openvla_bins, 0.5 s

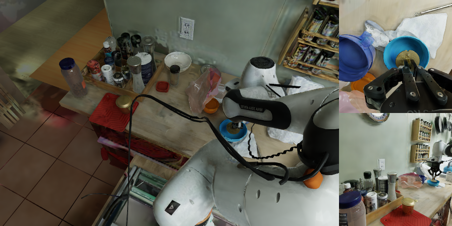R 270 49 947, -1 58 81, -18 80 -57, 10. Camera 878, 0 -58 -81

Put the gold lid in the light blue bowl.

128 136 138 128 128 128 1
